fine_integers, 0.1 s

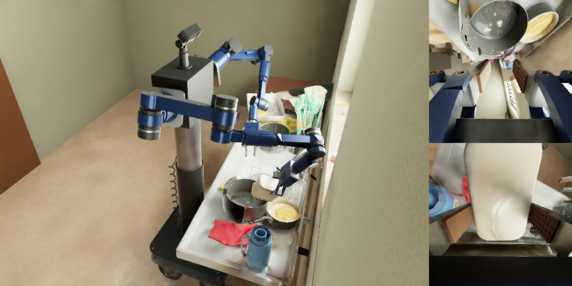R 478 -195 424, -47 23 -85, -21 91 36, 70. L 292 77 366, 22 -81 -54, 97 15 18, 36. Base. Camera 654 -1291 1397, -32 76 -56, 92 39 0
47782,-19461,42353,4108,-26301,-4293,7020,29217,7714,36643,15238,16013,-6190,3639,0,0,0

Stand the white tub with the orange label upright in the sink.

44572,-19054,42514,1537,-24483,-5845,6579,29259,2097,38809,13884,15103,-6818,3786,0,0,5
